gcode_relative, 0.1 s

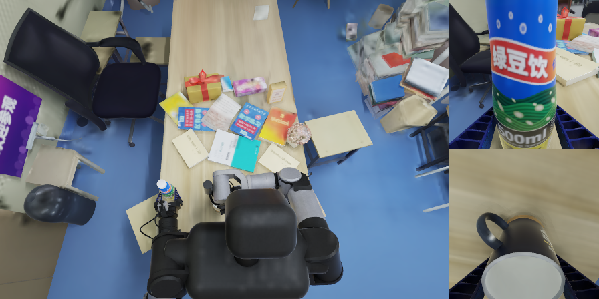R 240 81 69, 0 -1 -100, -96 -27 0, 77. L 310 340 71, 98 10 -14, 10 -99 0, 68. Camera 13 42 1261, 39 1 -92, -3 -100 -2

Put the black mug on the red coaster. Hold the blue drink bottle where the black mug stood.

T1 G91 G1 X3.2 Y-5.6 Z10.9 A-0.1 B0.2 C-2.8 S36.1
T2 G91 G1 X0.0 Y0.0 Z0.0 A0.0 B0.0 C0.0 S28.0
